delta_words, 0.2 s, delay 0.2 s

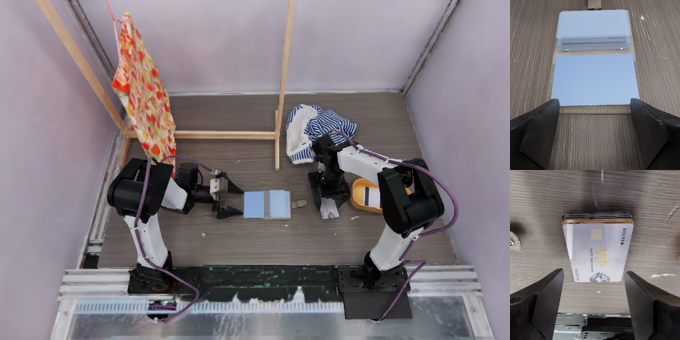R 219 934 405, 1 100 0, 99 -1 15, 61. L -68 939 418, 98 19 0, 0 0 -100, 71. Camera 968, -2 87 50, 100 2 0

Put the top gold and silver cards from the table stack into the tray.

R right 1 up 6 tipaway 0 close 1 L right 0 close 1
